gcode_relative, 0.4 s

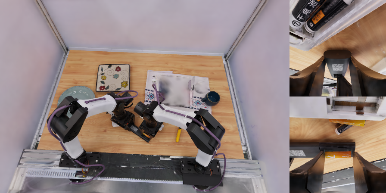R 149 -32 32, -1 -1 -100, -52 -86 1, 43. L 194 66 14, -11 -16 -98, 85 -52 -1, 39. Camera -106 -17 937, 47 1 -88, 4 -100 1

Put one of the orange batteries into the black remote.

T1 G91 G1 X-0.3 Y-0.5 Z-3.1 A0.0 B0.0 C0.0 S30.7
T2 G91 G1 X0.0 Y0.0 Z0.0 A0.0 B0.0 C0.0 S24.3
